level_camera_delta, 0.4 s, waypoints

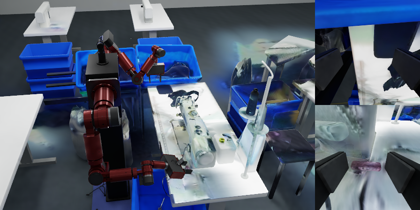R 171 1207 1122, 84 44 32, 35 0 -94, 58. L -21 1124 2001, 0 100 -2, 99 1 15, 78. Camera 1228, 0 56 83, 100 0 0

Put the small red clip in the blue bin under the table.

R504500502500500499485
